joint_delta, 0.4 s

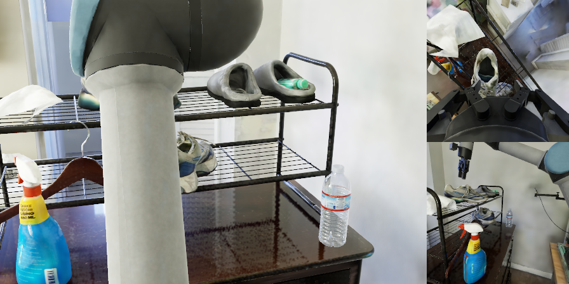R joints -182 -58 37 -81 -87 -56, 741 121 462, 21 4 -98, 80 -59 14, 82. Camera -365 162 588, 92 -21 -32, -22 -98 0

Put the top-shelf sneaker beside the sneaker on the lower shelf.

R500503499500501498499
